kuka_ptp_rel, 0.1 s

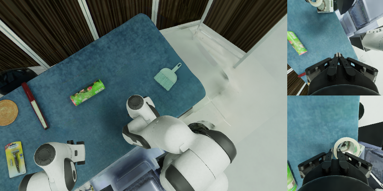R joints 8 -9 2 -167 1 157 54, 330 -190 78, -2 0 -100, -100 -2 2, 12. L joints -8 -46 -10 -163 -8 118 57, 286 162 254, 0 0 -100, -92 39 0, 1. Camera 133 -114 1313, 23 -13 -97, -49 -87 0

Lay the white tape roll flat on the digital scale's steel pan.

R: PTP_REL {A1 0.27, A2 0.56, A3 0.20, A4 -0.51, A5 0.12, A6 1.06, A7 0.35}
R: GRIP(0.0)
L: GRIP(0.1)
